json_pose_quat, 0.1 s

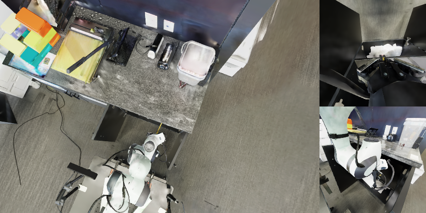R 628 -22 137, 26 0 -97, 2 100 1, 7. Camera 574 -81 1833, 16 7 -98, 40 -92 0
{"arm": {"position": [0.628, -0.022, 0.137], "rotation": [0.132, 0.009, 0.991, 0.003], "gripper": 0.007}}

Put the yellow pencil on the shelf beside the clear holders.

{"arm": {"position": [0.673, -0.027, 0.107], "rotation": [0.177, 0.000, 0.984, 0.002], "gripper": 0.000}}
